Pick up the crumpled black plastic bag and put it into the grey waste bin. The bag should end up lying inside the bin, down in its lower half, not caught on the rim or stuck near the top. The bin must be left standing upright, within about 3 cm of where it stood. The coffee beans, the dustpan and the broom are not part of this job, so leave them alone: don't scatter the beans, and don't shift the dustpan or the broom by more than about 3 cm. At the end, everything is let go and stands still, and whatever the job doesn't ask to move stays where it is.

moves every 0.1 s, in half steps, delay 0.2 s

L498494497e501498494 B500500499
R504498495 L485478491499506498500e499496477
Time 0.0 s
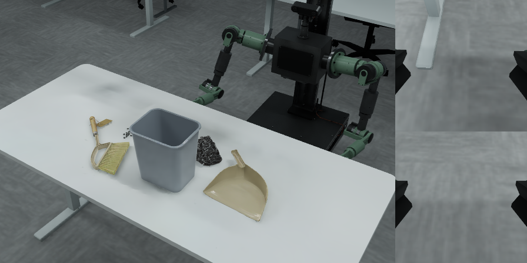C536 R463946782460567437416501554077e534904902 L655955671459564436416501554078e734906789 E500517

R504496495 L474460486498516494500e498492456
R502498496 L462440482499524491500e498488435
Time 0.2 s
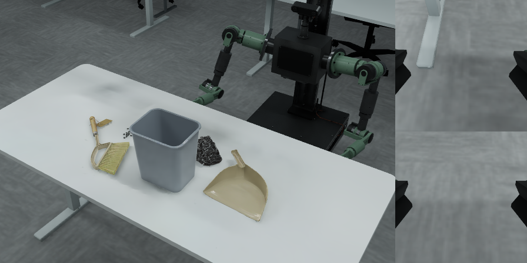C536 R463946782460567437416501554077e534904902 L654954671459565436417502555077e734905787 E500517

R504498495 L454424484499530487500e499480417
R504498495 L447408491497538485500e499472403
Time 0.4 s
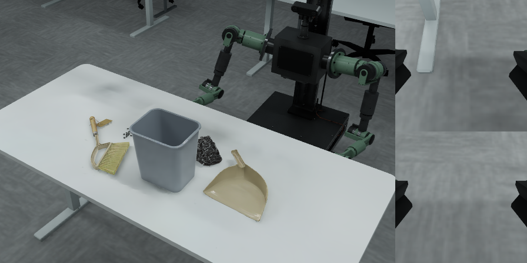C536 R463946782460566437416501554077e534904902 L651948669456567440422505563077e735904781 E500517

L447398506495546482500e500462396
L450392522495554477500e501452390
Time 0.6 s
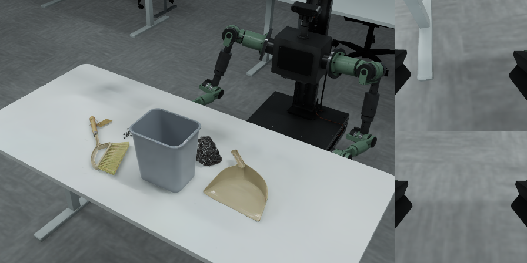C536 R463946782460566437416501554077e534904902 L646939668453570446432511573077e735901771 E500517

L461396539493560474500e500444388
L476394556491568470500e504434391
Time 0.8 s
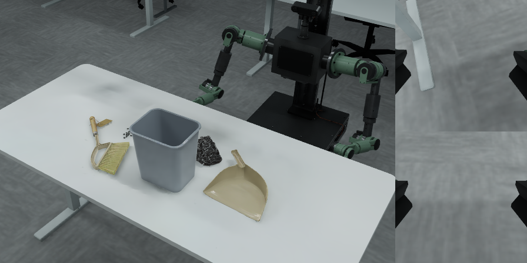C536 R463946782460566437416501554077e534904902 L641929671449573455450518585077e735897760 E500517

L496398567488572467500e506426394
L518410572487572465500e508422405
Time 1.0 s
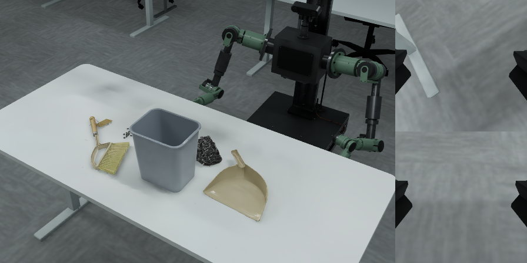C536 R463946782460566437416501554077e534904902 L639918677448578466476525594077e735890748 E500517

L538418573487570465500e508422416
L560432568488568463500e512422426
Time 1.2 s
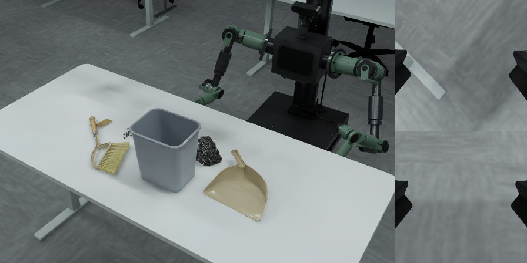C536 R463946782460566437416501554077e534904902 L641909685451584476507531595077e736882738 E500517

L567442559489562464500e512428438
L572452549489554469500e514436451
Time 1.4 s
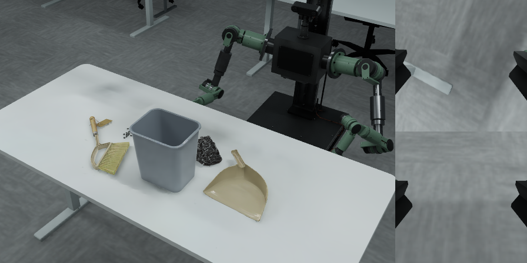C536 R463946782460566437416501554077e534904902 L647902693459590484536532588077e738874730 E500517

L564460537491544475500e513448465
L552470526494532480500e509460473
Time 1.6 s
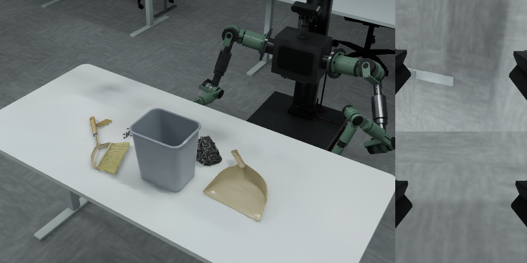C536 R463946782460566437416501554077e534904902 L655896698467594488557530576077e739867725 E500517

L528482513498520489500e505476485
L506492506500508496500e501490494
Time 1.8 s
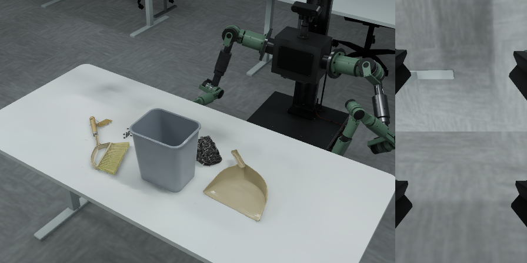C536 R463946782460566437416501554077e534904902 L661893701474596489569526568077e740863722 E500517

L497498502
L497498502
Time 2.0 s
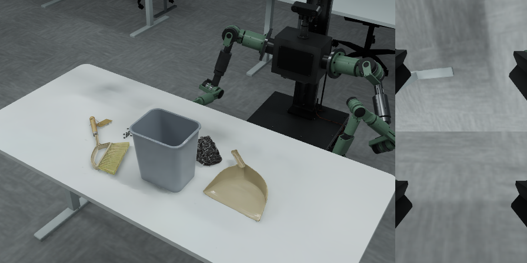C536 R463946782460566437416501554077e534904902 L663892702475596490572525565077e740862721 E500517

L497498502
L495498503
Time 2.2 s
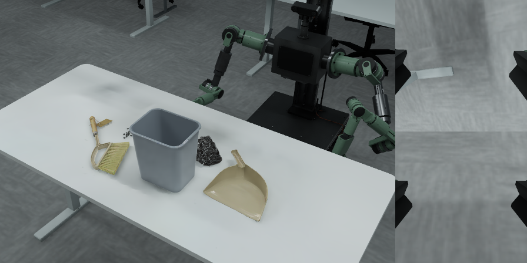C536 R463946782460566437416501554077e534904902 L663892702476596490572525565077e740861721 E500517

L495498503
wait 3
L497498499e502498499
L489490502498504501500e496490493
L480480506497510499500e490476485
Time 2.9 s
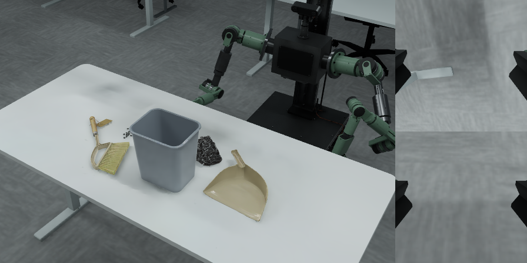C536 R463946782460566437416501554077e534904902 L662892702475596490572525565077e740861721 E500517

L472472508496514498500e482462476
L466462510495516496500e476450470
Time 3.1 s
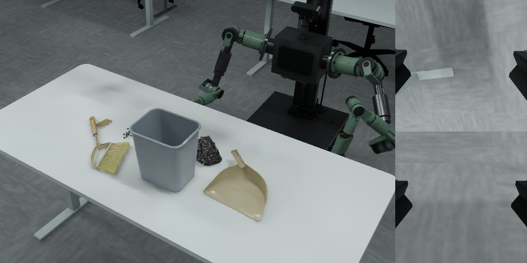C536 R463946782460566437416501554077e534904902 L661890703475596490574525562077e739859719 E500517

L464456511494518494500e473436465
L463450512492520495500e473422465
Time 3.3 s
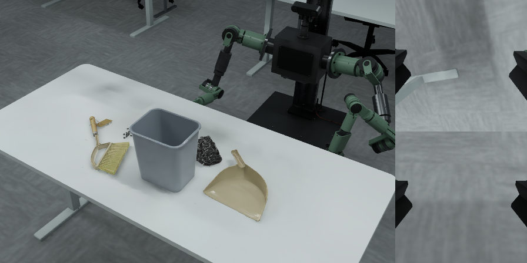C536 R463946782460566437416501554077e534904902 L657887704476597490578525557077e736853716 E500517

L468444513493520493500e475412464
L477442512492518488500e474400467
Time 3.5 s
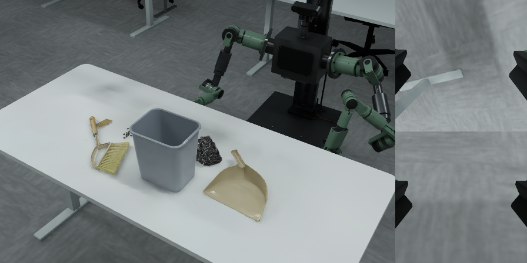C536 R463946782460566437416501554077e534904902 L653882705477597489583525550077e734845712 E500517

L485438510492516488500e477390472
L493436507492514488500e484384479
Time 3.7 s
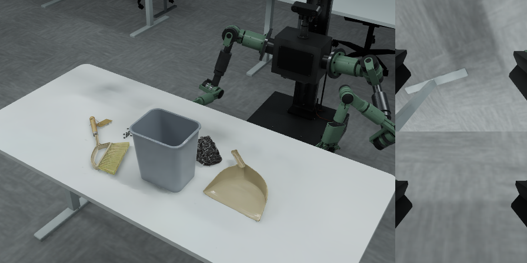C536 R463946782460566437416501554077e534904902 L651876707481597488587522544077e731835709 E500517

L503436505494510487500e490378485
L513434501496506486500e498374494
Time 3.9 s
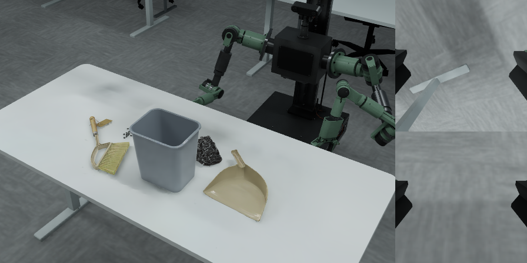C536 R463946782460566437416501554077e534904902 L650870708485598487590519539077e729823706 E500517

L522432500497500488500e507374503
L529430500500494488500e516376511
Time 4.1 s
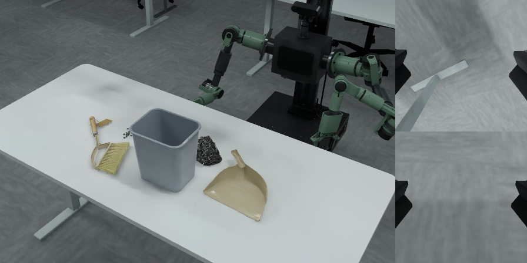C536 R463946782460566437416501554077e534904902 L651864709490599486592514536077e729810705 E500517

L537430502503490491500e525380520
L539428506506486494500e536388527
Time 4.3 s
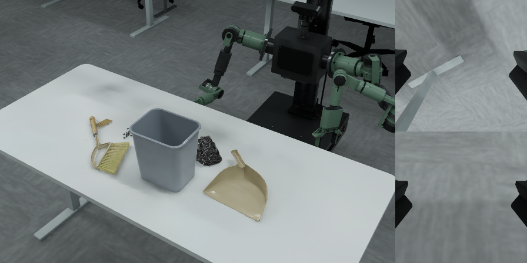C536 R463946782460566437416501554077e534904902 L655857709496599486592510537077e730797706 E500517

L539430508508482497500e542398532
L536430512511480502500e547410536
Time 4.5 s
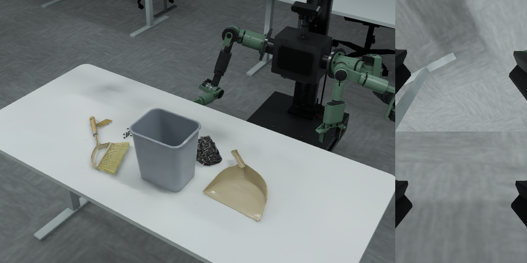C536 R463946782460566437416501554077e534904902 L659850710499599488591506542077e733786709 E500517

L536432519516478506500e555420538
L531434525518478510500e558432541
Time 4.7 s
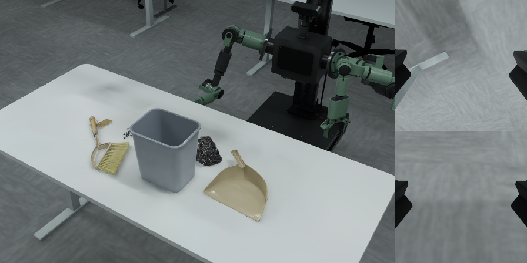C536 R463946782460566437416501554077e534904902 L663843711500600492587504549077e738776712 E500517

L523436528518478512500e556446540
L518436531520478516500e558454539
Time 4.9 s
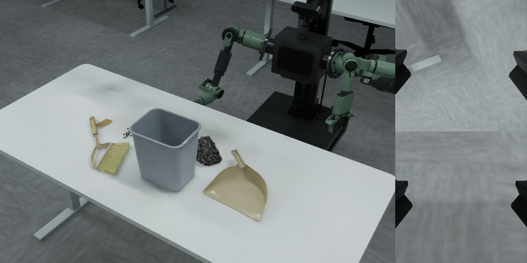C536 R463946782460566437416501554077e534904902 L667837714498600499583502556077e744769717 E500517

L510438534522480519500e557464537
L504442536522482519500e552474533
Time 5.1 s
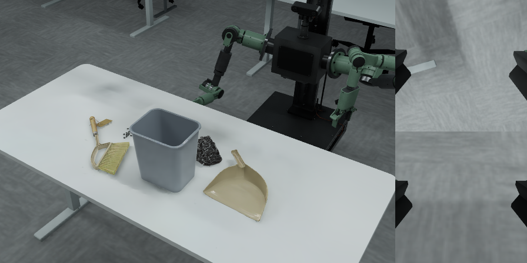C536 R463946782460566437416501554077e534904902 L669831718492600506578502563077e750764721 E500517

L499444536522484519500e547482529
L496446531520486520500e545488526
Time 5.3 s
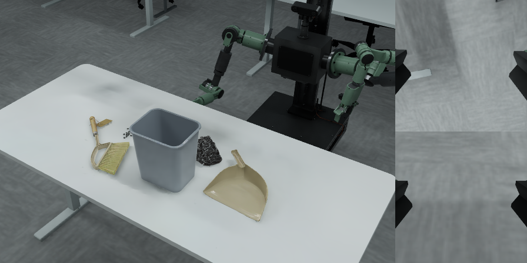C536 R463946782460566437416501554077e534904902 L670825722485598514573502569077e755761724 E500517

L495450529520488520500e540494522
L494452528519490519500e535498518
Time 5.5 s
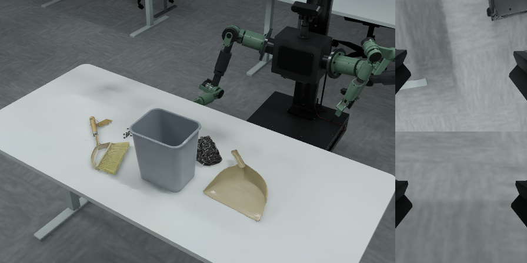C536 R463946782460566437416501554077e534904902 L670819725477595521569501573077e760759727 E500517

L492458522514494515500e526500514
L492466517510494512500e521500510
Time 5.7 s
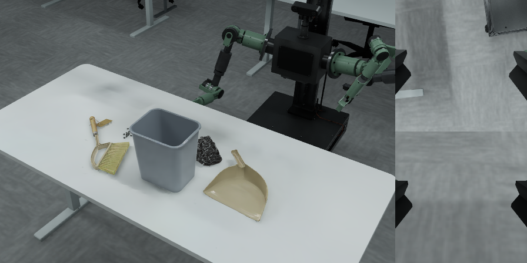C536 R463946782460566437416501554077e534904902 L669814728470592527566500575077e764759729 E500517

L494476513508496509500e517502508
L498486508506498506500e510502505
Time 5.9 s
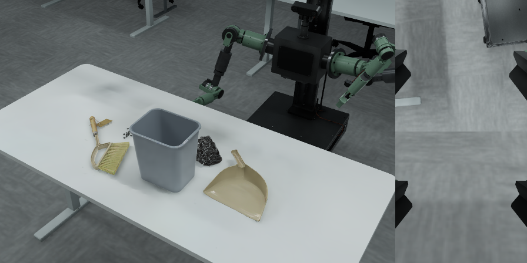C536 R463946782460566437416501554077e534904902 L668811730465589529564500577077e766759730 E500517

L499494503e504500502
hold
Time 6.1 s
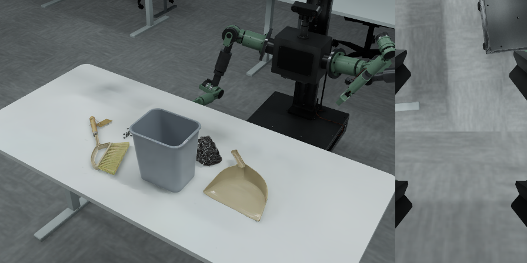C536 R463946782460566437416501554077e534904902 L668809731463588531564499577077e767759731 E500517

hold
hold
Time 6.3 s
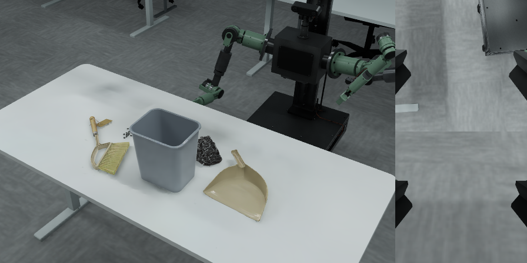C536 R463946782460566437416501554077e534904902 L668809731463587531563499577077e767759731 E500517

hold
B505502494
B509504489
B513506484
B516508481
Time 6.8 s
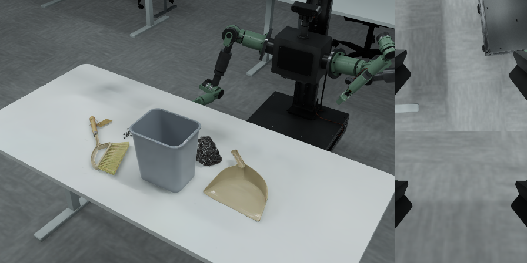C536 R462946782460566437416501554077e534904902 L667809731463587532564499577077e766759729 E500517

B517509479
B517509478
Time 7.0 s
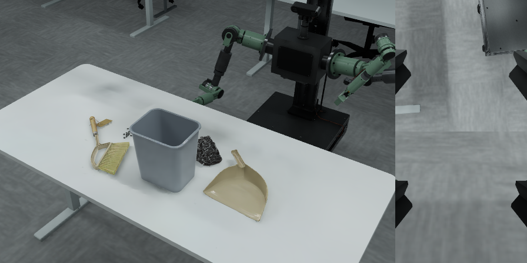C536 R460946783459566438417501556077e534904902 L664809728463587532565499576077e764759726 E500517

B518509478
B518509478
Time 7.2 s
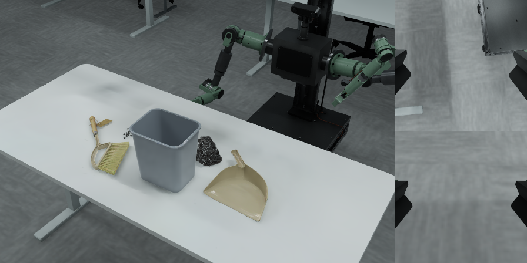C536 R458946785458566438418501557077e534904902 L661809726464587533567499575077e760759722 E500517

B518509478
B517509478
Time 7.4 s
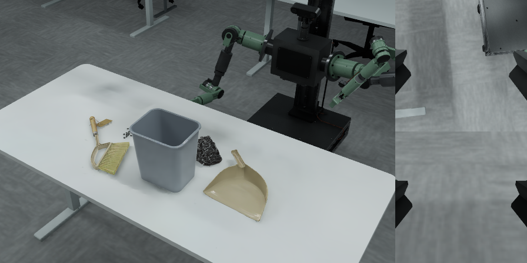C536 R456946786456566439419501559077e534904902 L657809723465587534568499573077e757759717 E500517

B517509478
B517509478
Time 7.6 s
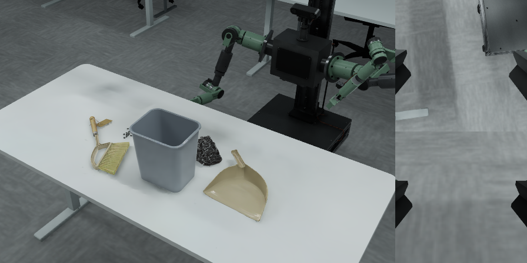C536 R453946788455566440421501561077e534904902 L654809721465587534569499572077e753759712 E500517

B517509478
B517509478
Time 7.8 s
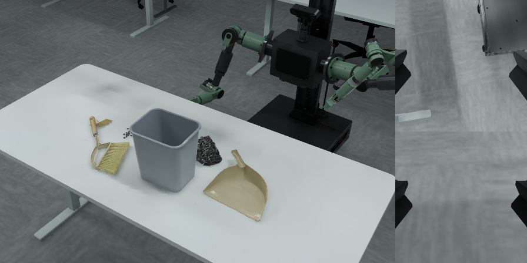C536 R451946790454566441422501562077e534904902 L650809718466587535571499570077e749759708 E500517

B517509478
B517509478
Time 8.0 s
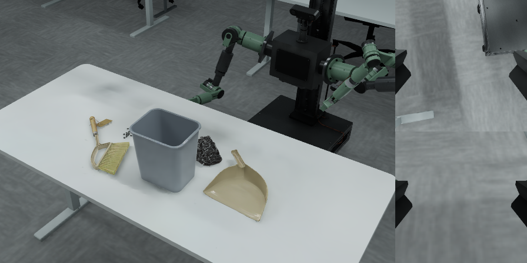C536 R449946791453566442423501564077e534904902 L647809716467587536572499569077e745759704 E500517

B517509478
B517509478
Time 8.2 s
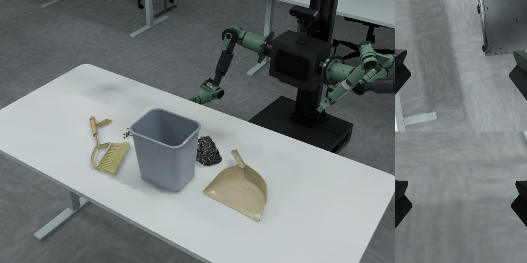C536 R447946793452566443424501565077e535904902 L643809714468587536574499568077e741759700 E500517

B517509478
B517509478
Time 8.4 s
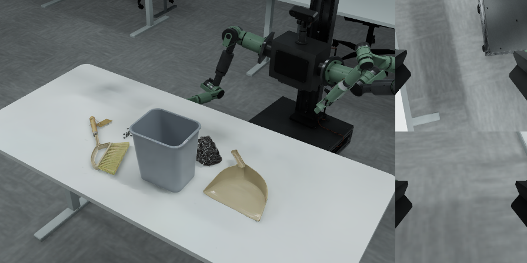C536 R445946795451566444426501567077e535904902 L639809712468587537575499566077e737759695 E500517

B517509478
B518509478
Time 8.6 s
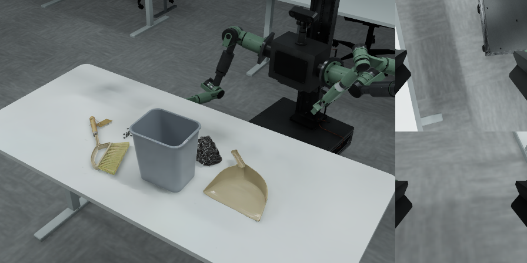C536 R443946797449566445427501568077e535904902 L636809710469587538576499565077e733759691 E500517

B518509478
B518509478
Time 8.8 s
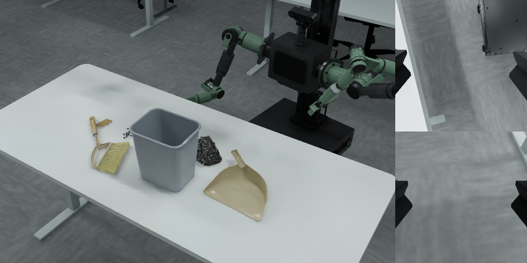C536 R441946798448566446428501570077e535904902 L632809708470587538578499563077e729759687 E500517

B517509478
B517509478
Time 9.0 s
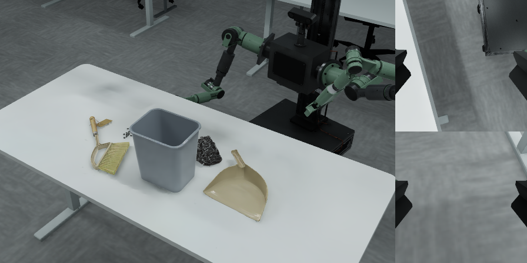C536 R439946800447566447430501571077e535904902 L628809705471587539579499561077e725759683 E500517

B517509478
B517509478
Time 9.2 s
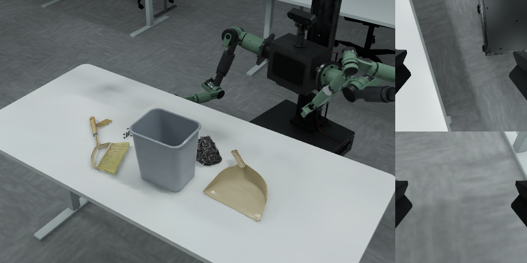C536 R437946802446566448431501573077e535904902 L624809704471587539580499560077e720759679 E500517

B517509478
B517509478
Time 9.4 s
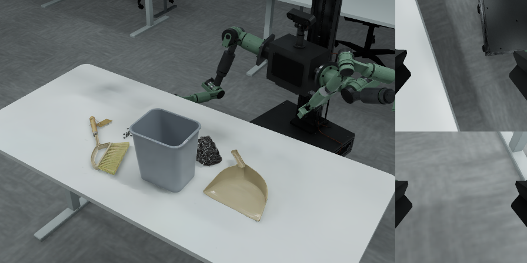C536 R435946804445566449433501574077e535904902 L620809702472587540581499558077e716759676 E500517

B517509478
B517509478
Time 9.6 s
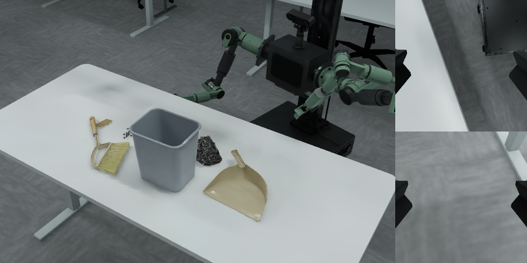C536 R433946806444566450434501575077e535904902 L616809700473587541583499556077e711759672 E500517

B517509478
B517509478
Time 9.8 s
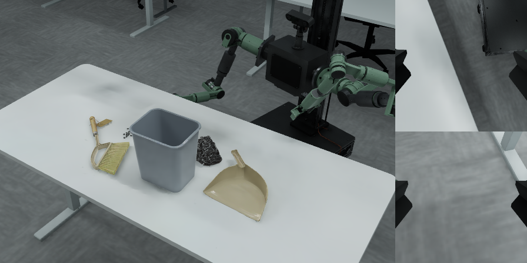C536 R431946808443566451436501577077e535904902 L612809698474587541584499555077e707759668 E500517

B517509478
B517509478
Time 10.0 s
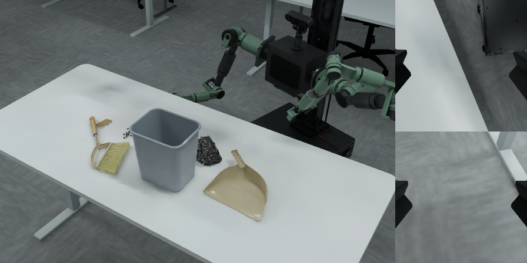C536 R429946810442566453437501578077e535904902 L608809697475587542585499553077e702759665 E500517

B517509478
B517509478
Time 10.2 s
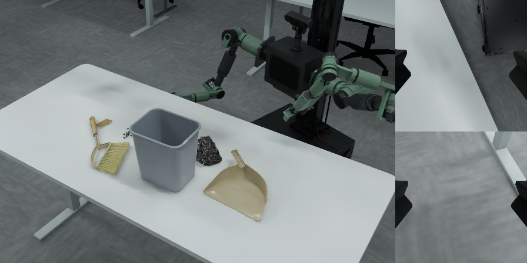C536 R428946812441566454439501579077e535904901 L604809695476587542586499551077e697759662 E500517

B517509478
B516509478
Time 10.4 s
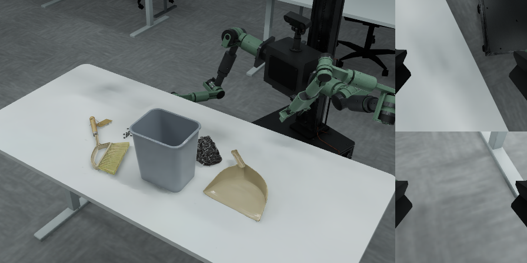C536 R426946815440566455441501580077e535904901 L600809694476587543587499550077e693759658 E500517

B516509478
B516509478
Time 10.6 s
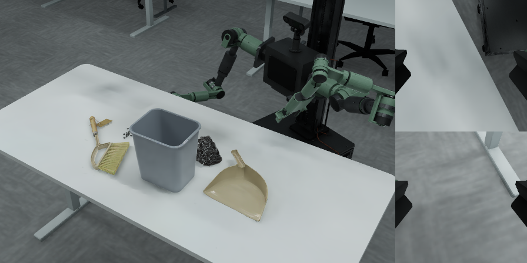C536 R424946817439566456442501582077e536904901 L596809693477587543588499548077e688759655 E500517

B517509478
B517509478
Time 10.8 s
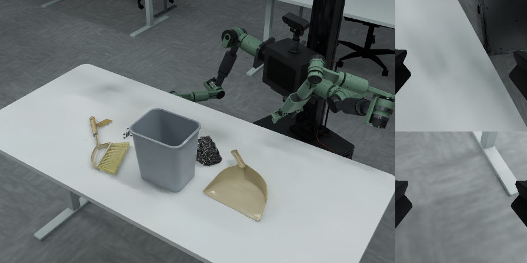C536 R423946819439566457444501583077e536904901 L592809692478587544589499546077e683759652 E500517

B517510478
B517510478
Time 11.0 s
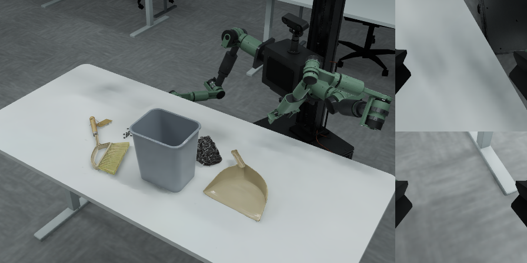C536 R421946821438566459446501584077e536904901 L588809690479587544590499544077e678759649 E500517

B517510478
B517509478
